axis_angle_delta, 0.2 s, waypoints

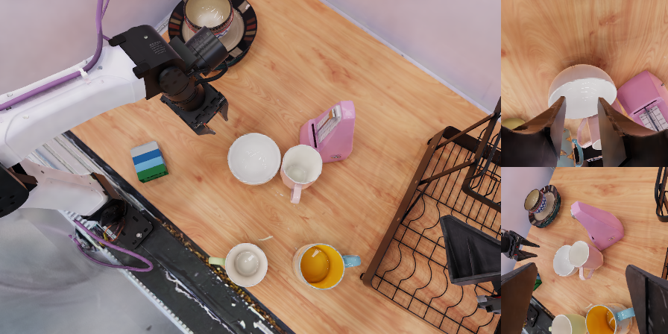R 323 -188 358, 73 62 -30, 38 -72 -58, 86. L 284 228 134, 20 0 -98, 98 -7 20, 32. Camera 132 2 763, 19 17 -97, 65 -76 0

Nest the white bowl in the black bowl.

right rotation: -0.07 -0.70 0.71 0.1
left position: -1.8 -3.7 -0.2; rotation: -0.12 -0.19 -0.97 8.0; gripper: 3.2
